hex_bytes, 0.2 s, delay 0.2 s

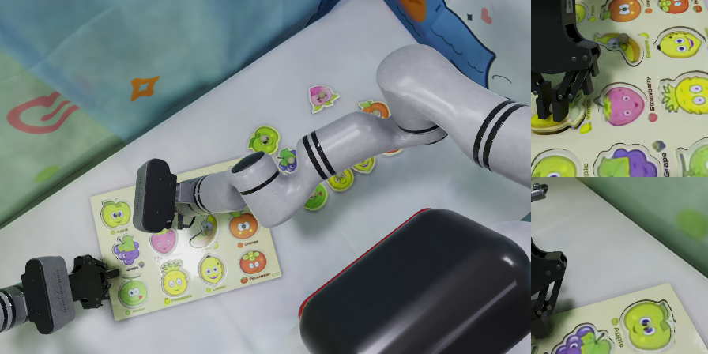R -202 838 94, -62 79 1, 3 0 100, 11. L -267 847 -24, 46 86 22, 20 13 -97, 0. Camera 864, 0 99 17, 100 0 0

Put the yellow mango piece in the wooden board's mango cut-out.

7FD7FC8107FB7B37F3FFF800800800800800800FFF
